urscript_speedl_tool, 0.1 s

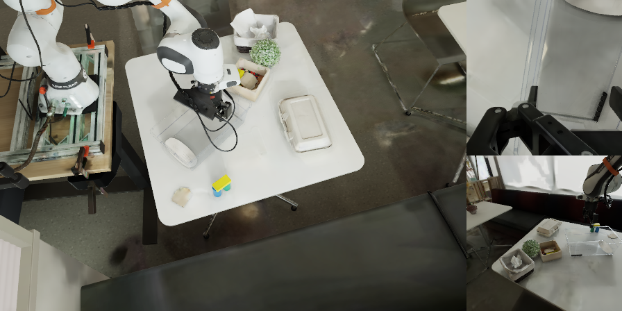R -90 1029 677, -2 100 0, -84 -2 54, 76. Camera 1200, -2 89 45, 100 2 0

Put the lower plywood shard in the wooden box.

speedl(in_tool([0.087, -0.007, -0.006, 0.00, 0.01, -0.03]), a=5)
rq_move(34)
